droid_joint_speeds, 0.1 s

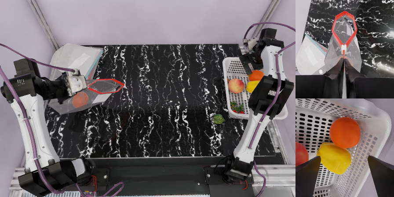R joints -19 132 125 -57 10 -37, 484 -520 120, 36 -30 -88, 20 -90 38, 87. L joints 21 70 87 -84 51 94, 255 288 306, 51 -64 -57, -86 -28 -43, 2. Camera -166 45 941, 51 -1 -86, -1 -100 0

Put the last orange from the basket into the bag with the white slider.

[0.00, 0.00, 0.00, 0.00, 0.00, 0.00, 0.00, 0.00, 0.00, 0.00, 0.00, 0.00, 0.00, 1.00]
